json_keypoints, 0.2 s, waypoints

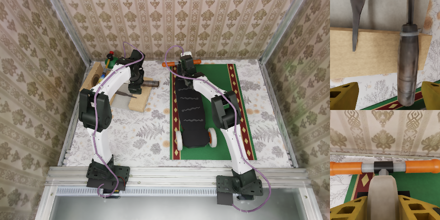R 616 -20 105, 84 16 -52, 19 -98 0, 28. L 443 218 133, 33 5 -94, 94 0 33, 65. Camera -149 -9 938, 48 7 -87, 10 -99 -3
{"right": {"points": [514.7, -39.0, 167.3, 611.2, 3.5, 105.2, 620.1, -43.7, 105.3]}, "left": {"points": [403.4, 212.5, 245.5, 483.3, 218.1, 146.7, 403.5, 218.3, 118.4]}}

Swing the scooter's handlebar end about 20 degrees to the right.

{"right": {"points": [514.7, -51.8, 160.5, 614.4, -22.9, 99.5, 618.2, -42.5, 99.6]}, "left": {"points": [403.3, 212.1, 245.6, 483.7, 218.2, 147.1, 403.3, 218.2, 118.4]}}
